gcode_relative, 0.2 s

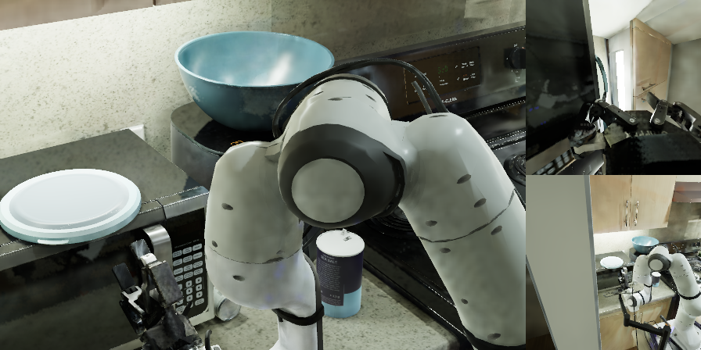R 480 296 286, 75 11 66, -65 -9 75, 88. Camera -458 638 904, 76 -46 -45, -52 -85 0

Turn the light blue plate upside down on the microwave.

G91 G1 X-1.0 Y0.2 Z4.1 A0.1 B-0.1 C0.1 S88.0
